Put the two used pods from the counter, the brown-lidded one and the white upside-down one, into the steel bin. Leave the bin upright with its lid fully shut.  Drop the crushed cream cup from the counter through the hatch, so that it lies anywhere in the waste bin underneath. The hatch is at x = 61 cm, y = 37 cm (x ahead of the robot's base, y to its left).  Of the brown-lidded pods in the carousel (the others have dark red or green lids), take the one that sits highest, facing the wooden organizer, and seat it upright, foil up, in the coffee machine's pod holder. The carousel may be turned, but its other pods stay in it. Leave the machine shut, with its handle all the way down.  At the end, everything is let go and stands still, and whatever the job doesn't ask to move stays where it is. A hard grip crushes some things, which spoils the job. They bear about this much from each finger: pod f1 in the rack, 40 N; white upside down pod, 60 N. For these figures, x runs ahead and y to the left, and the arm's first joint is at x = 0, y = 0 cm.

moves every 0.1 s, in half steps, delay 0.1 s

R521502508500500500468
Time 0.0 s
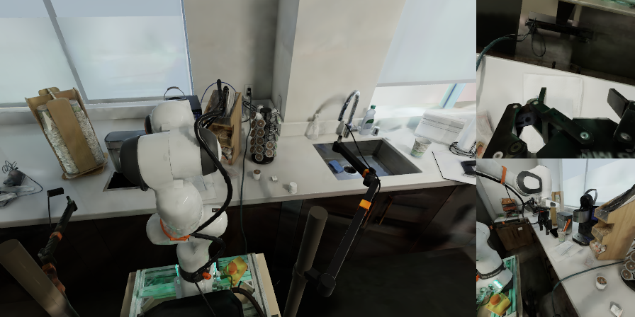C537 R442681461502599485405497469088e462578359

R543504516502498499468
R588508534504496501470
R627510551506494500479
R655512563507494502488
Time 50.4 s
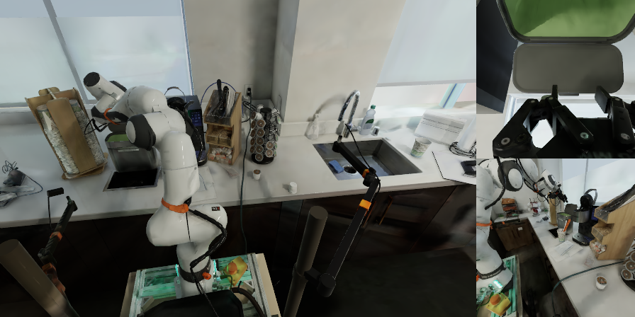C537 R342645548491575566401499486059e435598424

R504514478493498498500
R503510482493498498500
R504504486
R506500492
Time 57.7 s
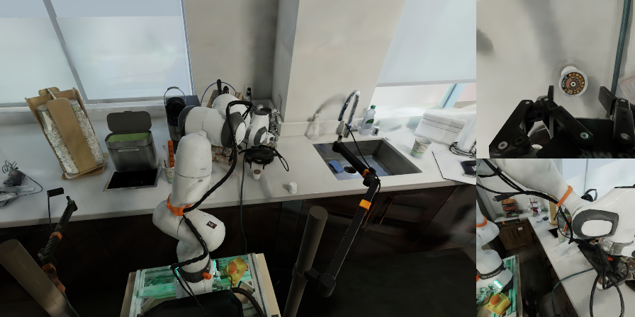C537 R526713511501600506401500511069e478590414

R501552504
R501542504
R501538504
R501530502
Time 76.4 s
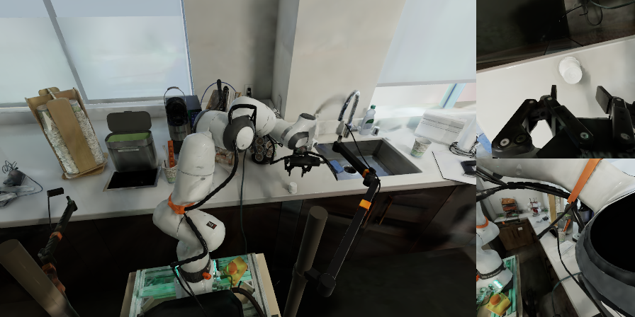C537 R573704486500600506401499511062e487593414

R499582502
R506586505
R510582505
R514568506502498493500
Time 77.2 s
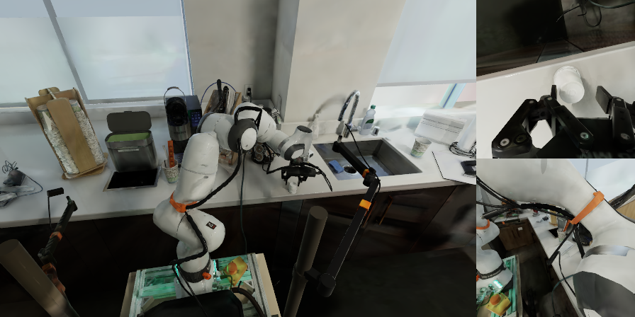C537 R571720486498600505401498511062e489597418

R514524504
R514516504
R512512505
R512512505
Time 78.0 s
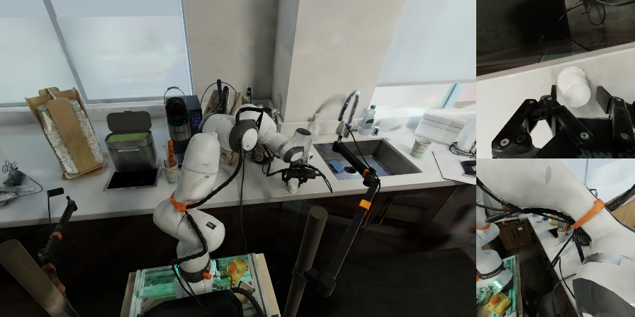C537 R572722486500600506401500511062e490599419

hold
hold
hold
hold
R498498501501500502460
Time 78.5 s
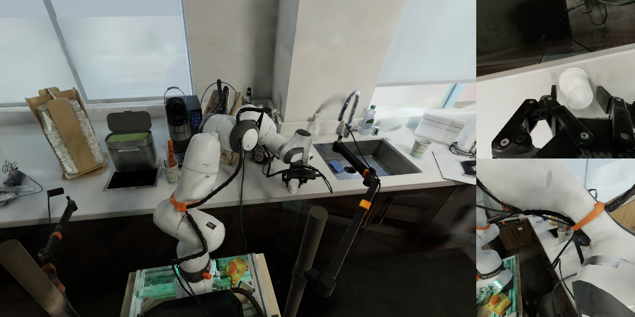C537 R573723486501600506401501511062e490599420

R498498501501500502460
R498498501500500500460
R498498501500500500460
R498498501500500500460
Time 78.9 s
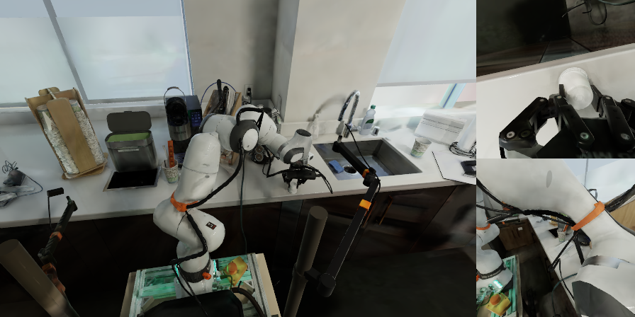C537 R573723486501600506401500511040e490599420

R498498501500500500462
R498498501500500500462
R498498501500500500463
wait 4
R497474497
R494448495
R487398491
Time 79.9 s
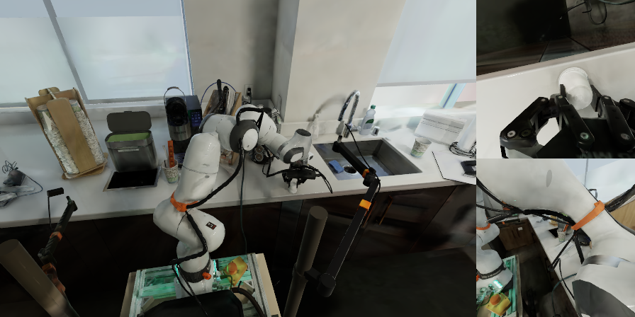C537 R573722487501600507401500510038e490598419

R476356484
R442334482
R413330483
R369362488494500502490
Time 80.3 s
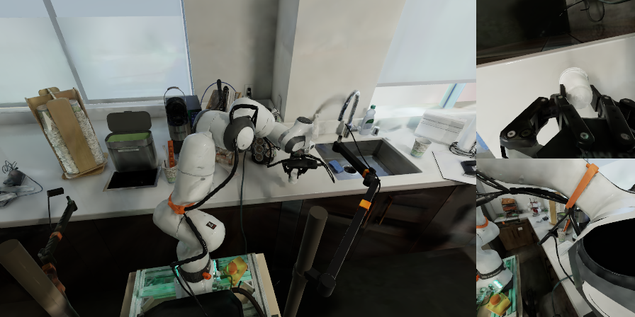C537 R570704488501600509400500509038e485592412

R338398489
R317432491494498502490
R311452491494498502490
R311458491496498499490
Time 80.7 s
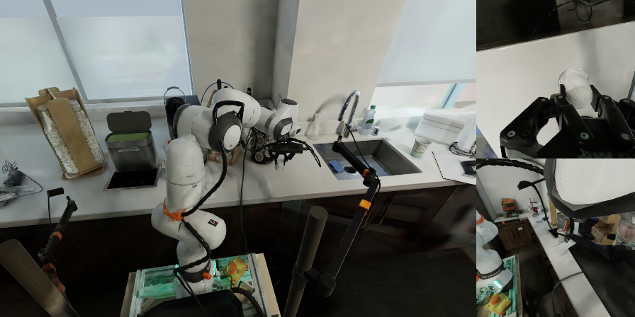C537 R552687491501600509400500507038e476583400

R315458490496498499490
R317454489496498499490
R319452490496498499490
R324452491498498499490
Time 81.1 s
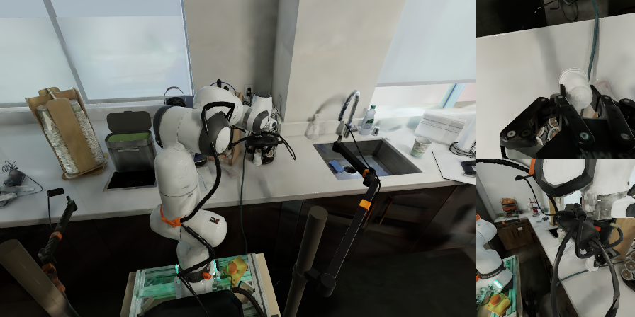C537 R520680494499600510400499503038e467579387

R326452492497498497490
R331454493
R331454495495500497490
R334454498495498497490
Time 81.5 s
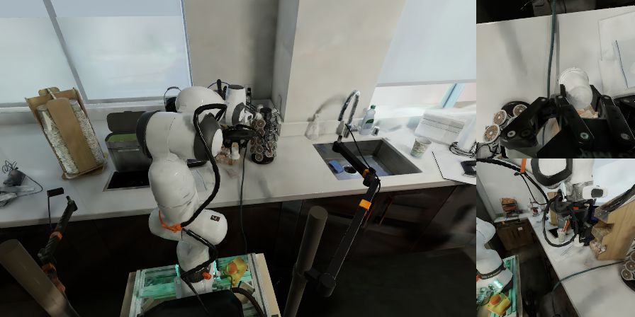C537 R491672497499599511400499499038e462577378

R335454500
R336456504497500497490
R335454509497500497490
R335454513
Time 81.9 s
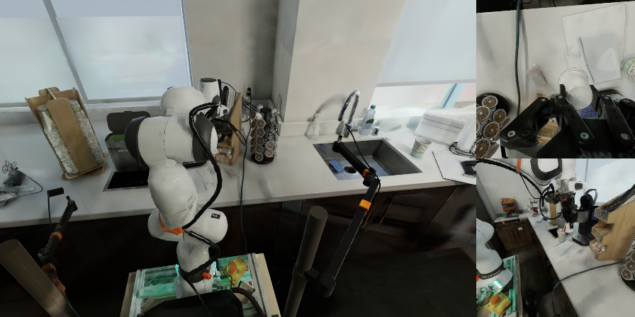C537 R464666498499599511400499495038e458577374

R334454519496502499490
R332458526496504501490
R330464533497504503490
R326474541495506506490
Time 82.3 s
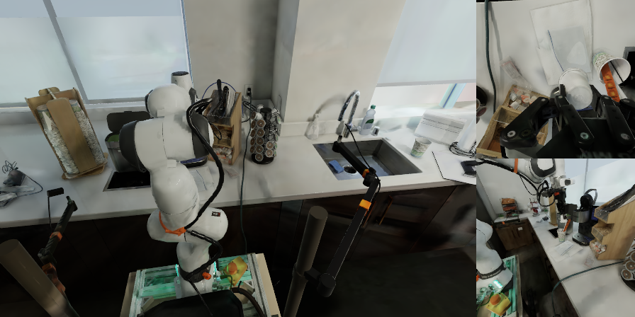C537 R438659500499599513400500493038e456577374

R324482546495508506490
R322490552494510506490
R320496555494512508490
R322500561495512506490
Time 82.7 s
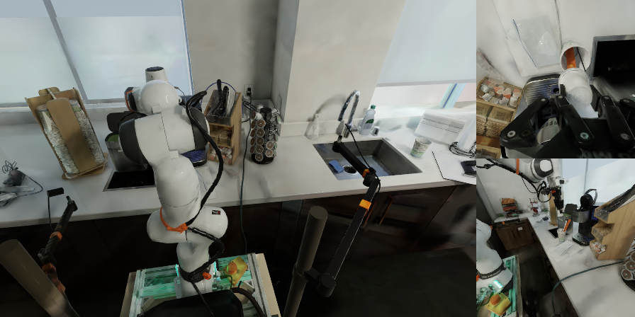C537 R410655504496599516400497494038e453578381

R325502564497514505490
R326502566499514502490
R322502569499514504490
R321504571499514504490
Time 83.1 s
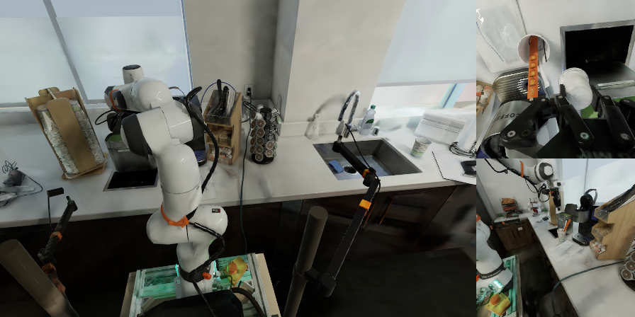C537 R383655509493598517400493497038e448580394

R319504572499514504490
R328514588494518508490
R335522603487520512490
R385540629477526520490
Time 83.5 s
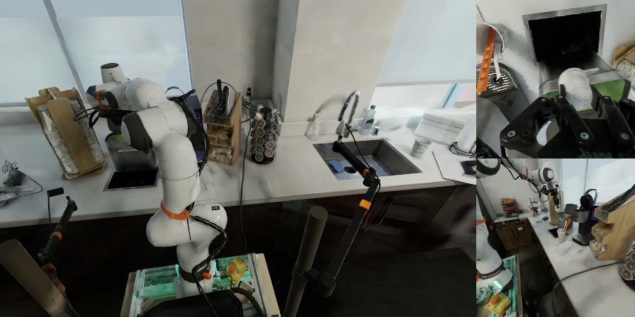C537 R356654516488597519401487501038e440588410

R431556651468528526490
R470556641468526526490
R486544619474522525490
R490520578482516516490
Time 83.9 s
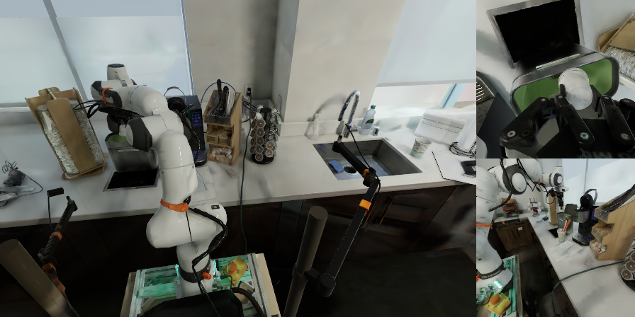C537 R346660532478597509404477513038e432604429

R489510539488508508490
R485504513492504502490
R485506500494502500490
R486508496493502498490
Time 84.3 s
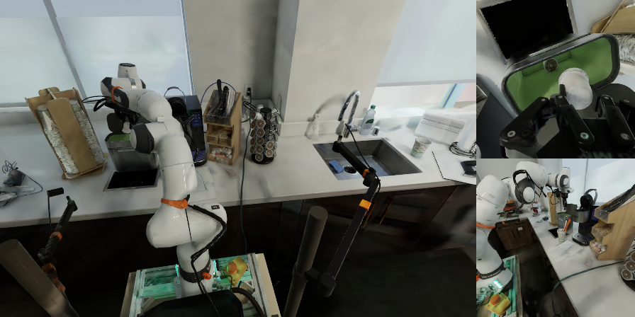C537 R346661540472596506406472519038e430614436

R490514495493502498490
R492512502e488520508
R499504509
R503494510
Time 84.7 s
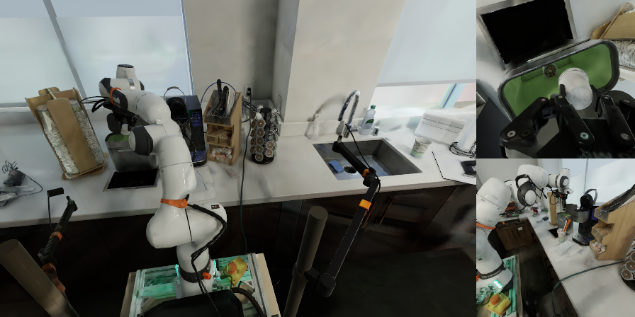C537 R344663538473596503406473519038e428617437

R506488506
R505488503
R504492499
hold
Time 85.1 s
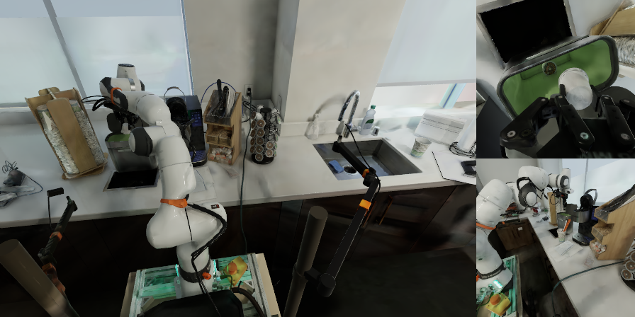C537 R345662540473596504406473520038e427618438

R503502497
R503502497
R503502497
R503502497
R503502497
R503502495
R501502496
R501500498
hold
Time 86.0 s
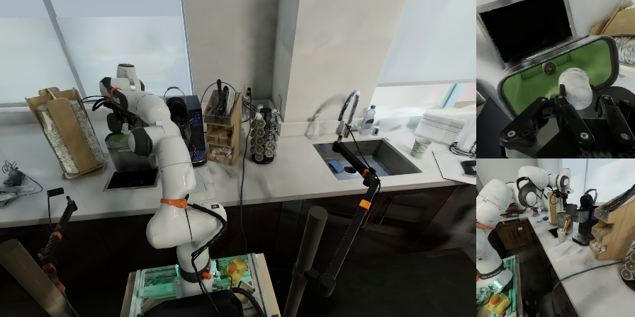C537 R345663540473596503406473520038e427618438

R502496499
hold
hold
hold
hold
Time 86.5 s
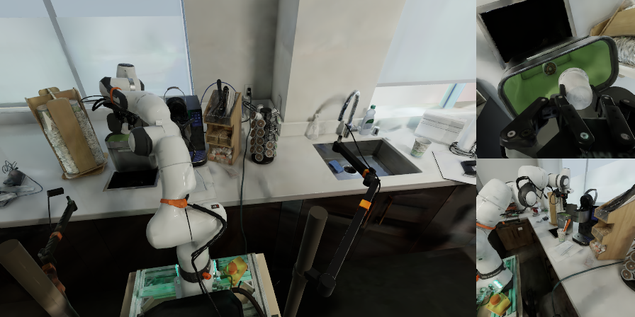C537 R345662539473596504406473520038e427618438

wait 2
R494522502
R488544502
R478574505
R471596509
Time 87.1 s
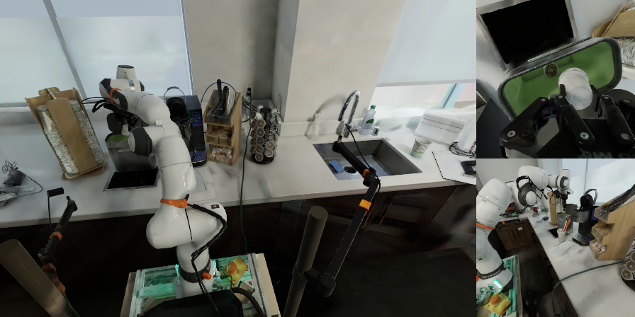C537 R344665539474597503406474520038e427618438

R466610512
R463616516
R459616517
R458616519
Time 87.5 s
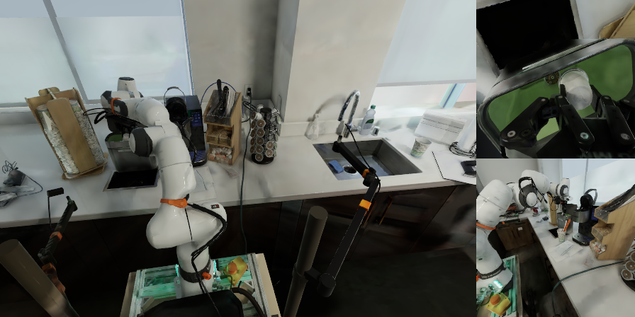C537 R342678539474597502405475520038e427619438

R458606519505502503490
R458598519507502502490
R462582520507500502490
R466566519506500500490
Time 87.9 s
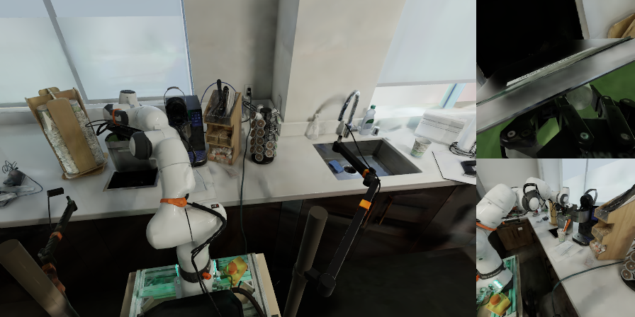C537 R337696539474596501406474521038e425625441

R470556520506500500490
R472550523508500500490
R472546525509500501490
R471546528509500501490
